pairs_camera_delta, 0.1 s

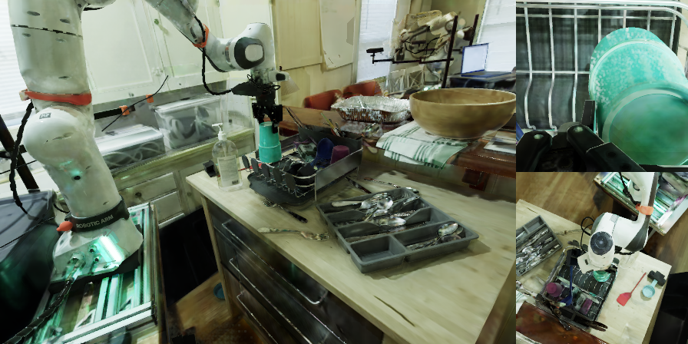R 39 -157 948, 10 90 43, -63 -28 73, 68. Camera 490, -10 -90 -43

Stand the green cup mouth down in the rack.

position x=-3 y=+13 z=+2 rotation rx=+0.0 ry=+0.2 rz=+0.0 grip=-41
